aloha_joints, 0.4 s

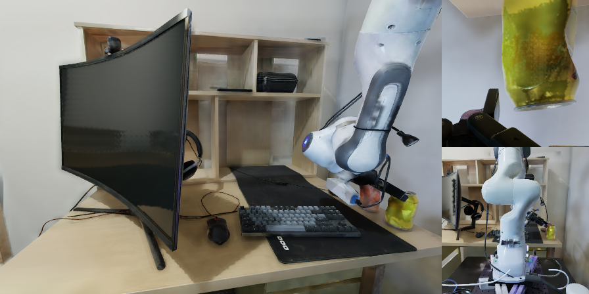R joints 9 30 -17 -125 -66 121 149, 473 -264 116, -17 -85 -49, 98 -21 3, 86. Camera 20 398 367, 97 -16 -18, -17 -99 1
[0.157, 0.515, -0.299, -2.181, -1.157, 2.104, 2.596, 0.97]

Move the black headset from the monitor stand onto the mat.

[0.213, 0.435, -0.246, -2.210, -1.129, 2.061, 2.528, 0.68]
